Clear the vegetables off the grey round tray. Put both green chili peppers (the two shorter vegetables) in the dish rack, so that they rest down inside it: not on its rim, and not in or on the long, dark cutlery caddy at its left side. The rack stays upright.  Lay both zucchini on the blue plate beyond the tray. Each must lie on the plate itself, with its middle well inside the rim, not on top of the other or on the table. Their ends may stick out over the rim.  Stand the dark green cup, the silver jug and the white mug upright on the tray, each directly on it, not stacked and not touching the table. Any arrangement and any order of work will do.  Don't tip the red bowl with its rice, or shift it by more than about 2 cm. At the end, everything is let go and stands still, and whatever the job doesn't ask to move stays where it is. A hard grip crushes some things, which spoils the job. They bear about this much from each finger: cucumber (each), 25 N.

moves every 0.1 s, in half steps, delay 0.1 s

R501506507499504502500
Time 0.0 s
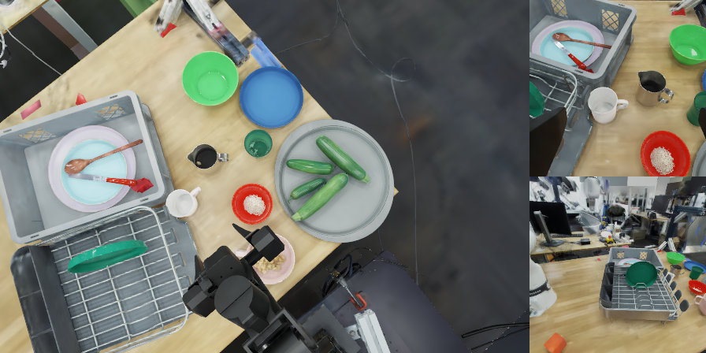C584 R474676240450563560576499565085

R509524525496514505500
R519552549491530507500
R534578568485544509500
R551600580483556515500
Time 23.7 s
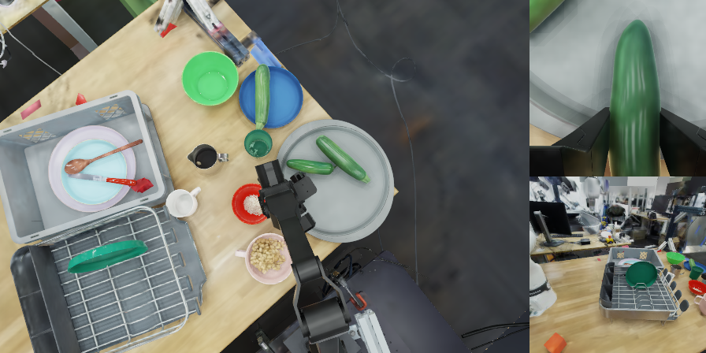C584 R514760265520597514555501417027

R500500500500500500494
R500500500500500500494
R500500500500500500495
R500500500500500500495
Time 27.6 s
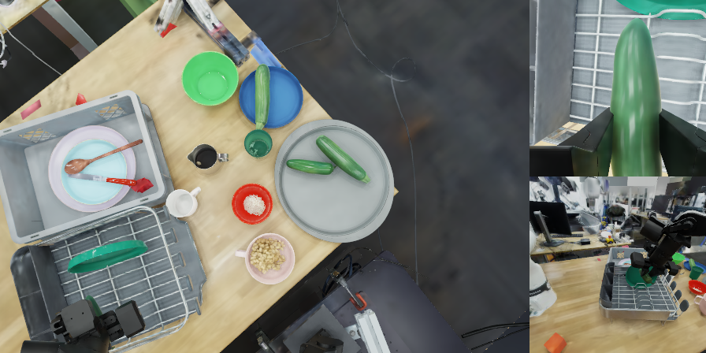C584 R406709194466593510586527543023

hold
hold
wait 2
R498510499
R494520500
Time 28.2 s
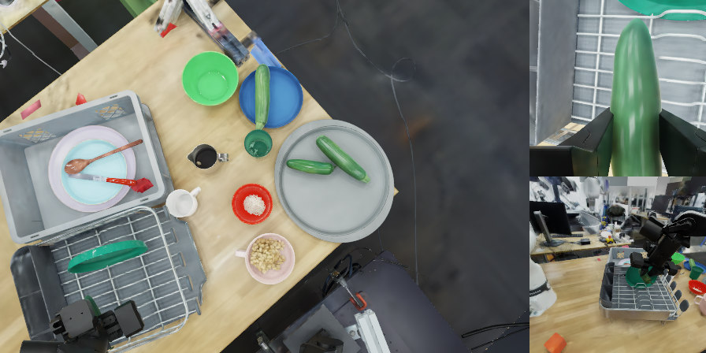C584 R406709194466593510586527543023

R492528499
R492526499
R493528497
R494528500
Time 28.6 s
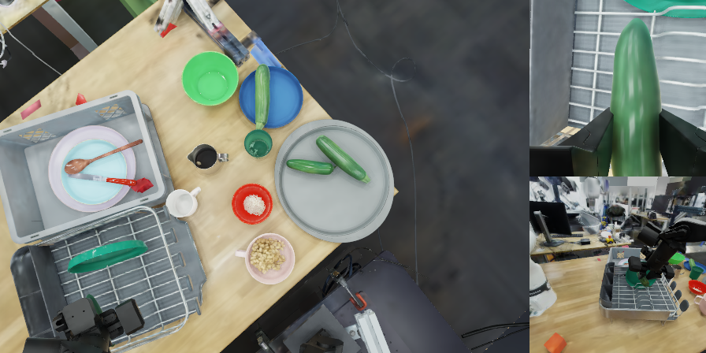C584 R405714194466593510586527543023

R494526500
R492526499
R492528499
R491528501
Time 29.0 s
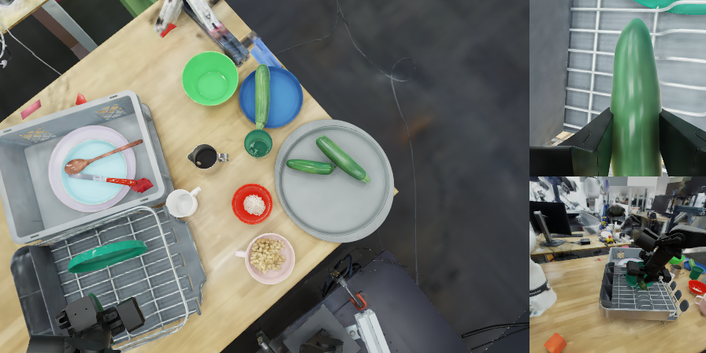C584 R403720194466593510586527543023

R491528501
R491526501
R491528501
R491526501502500501500
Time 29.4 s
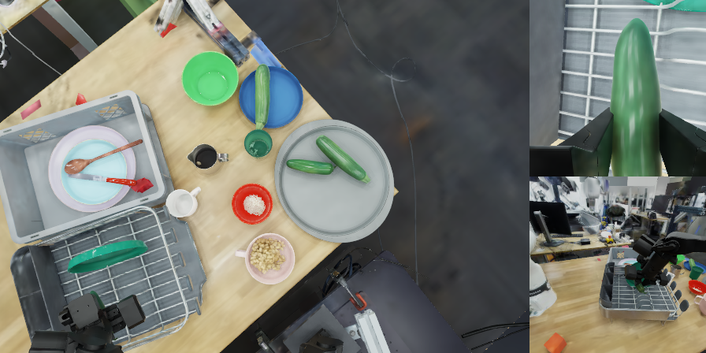C584 R402724194466593510586527543023

R491526501
R491528501
R491528501
R491526501
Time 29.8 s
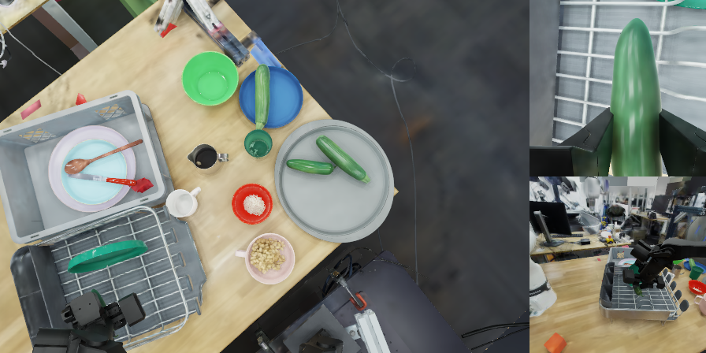C584 R400730194465593511586527544023

R492526503
R493528501
R493528501
R490526502
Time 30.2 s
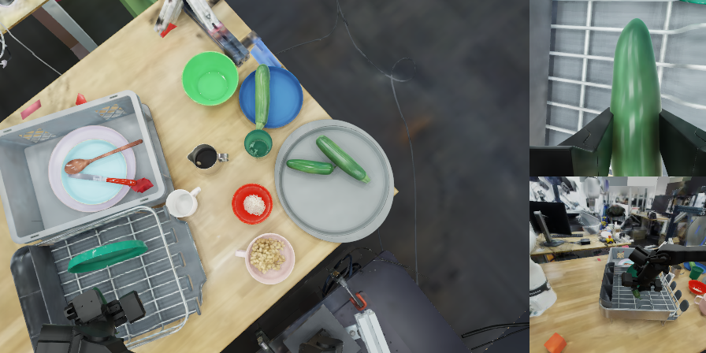C584 R399736194465593511586527544023

R490526502
R490526502
R491526501
R491526501
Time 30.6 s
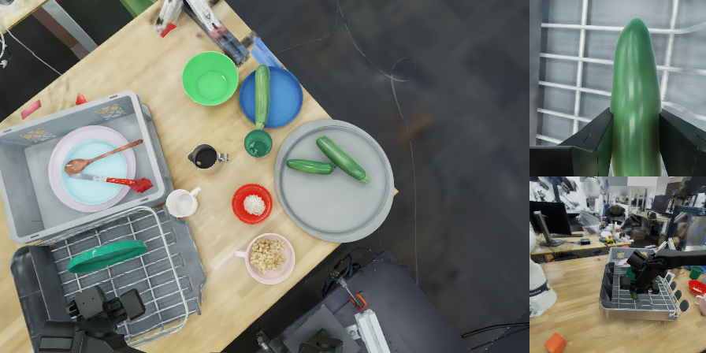C584 R397741195466593511586527543023

R491526501
R492528503
R491528501
R491526501
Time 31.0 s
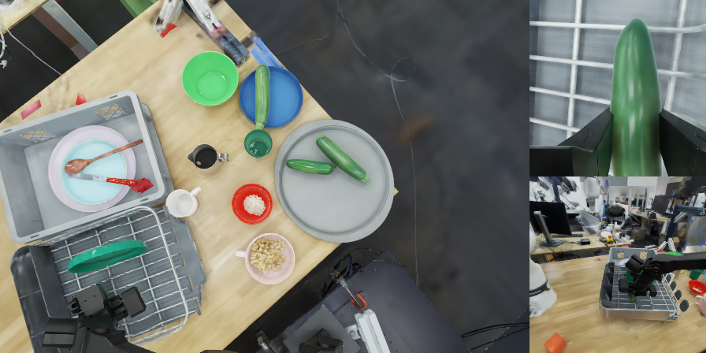C584 R396746195465593511586527543023

R496516500500500500514
R497504501499500502514
R498500499499500502509
hold
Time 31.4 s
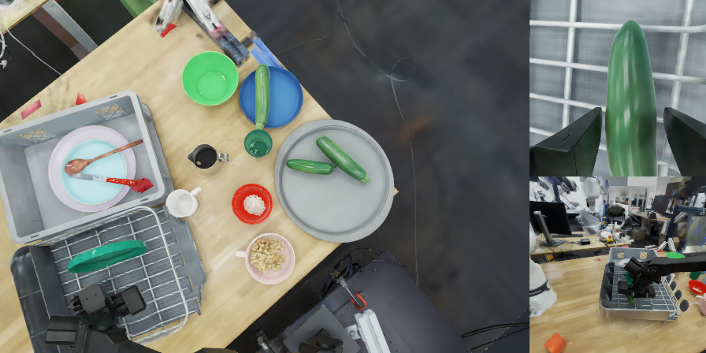C584 R395748195465593511586527543037

hold
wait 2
R503486499
R504472502
R513448505500502500500
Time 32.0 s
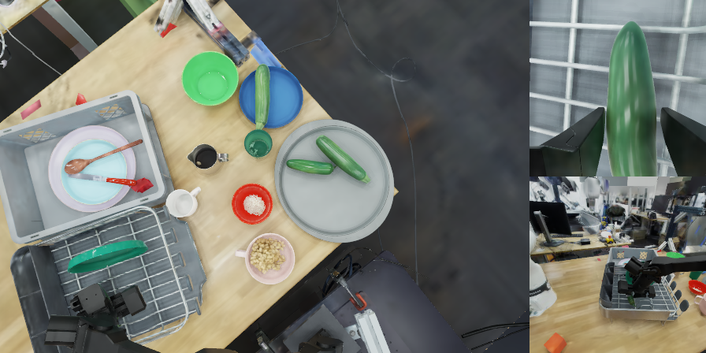C584 R395746195465593511586527543036

R520432510498506499500
R534418516498508499522
R542412520497510501522
R547416522497514501511
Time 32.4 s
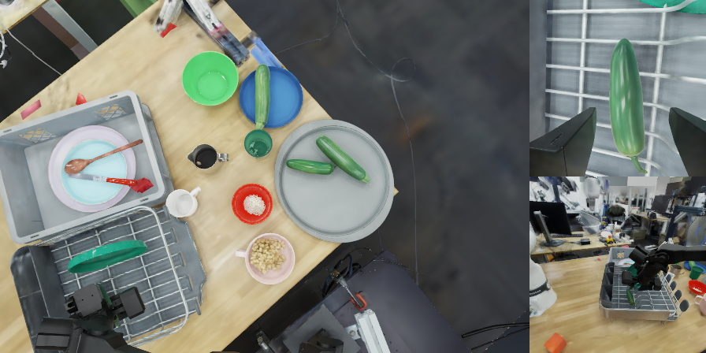C584 R399733198465593511587528540054

R551418523497516501500
R555420525497516501500
R556422528497516501500
R558424526496518500500
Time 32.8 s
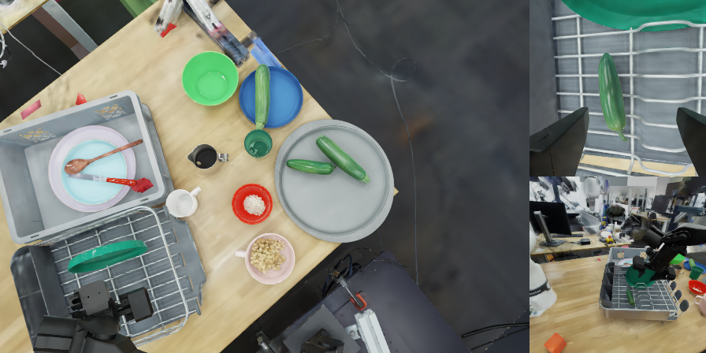C584 R409715203465593513591530530057

R558422528496520500500
R558422528495520502500
R559424529497522503500
R536456517497514501500
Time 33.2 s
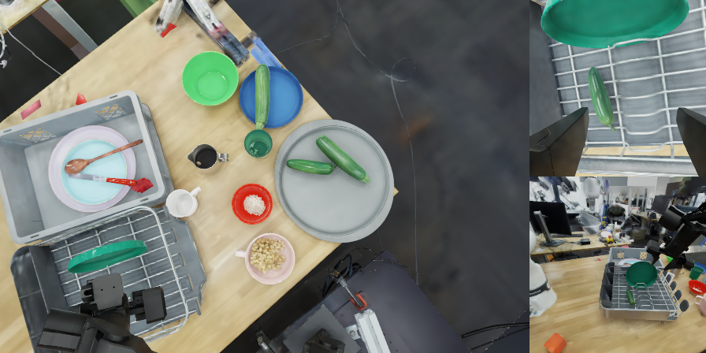C584 R422698210466593516594531514057

R513486505
hold
hold
hold
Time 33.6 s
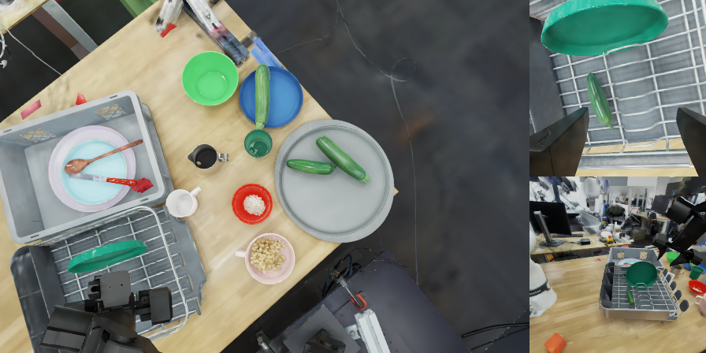C584 R424696210467593516594532511057

hold
R502504510500502500500
R509516536499514497500
R523532575496530494500
R541544610495544491500
R562556638494556489500
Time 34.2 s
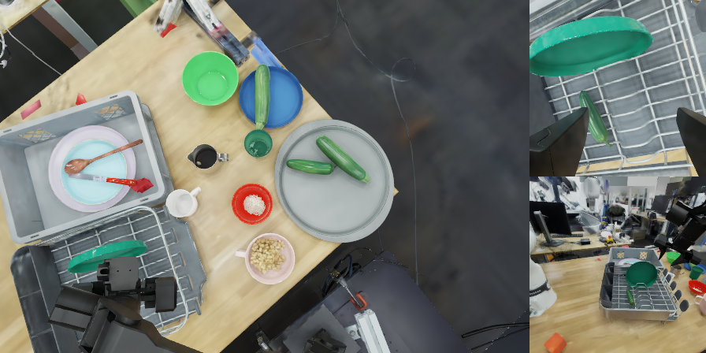C584 R428701223473594519596528495057

R584566656492568488500
R609576665490576487500
R636582667490582487500
R663586661490586487500
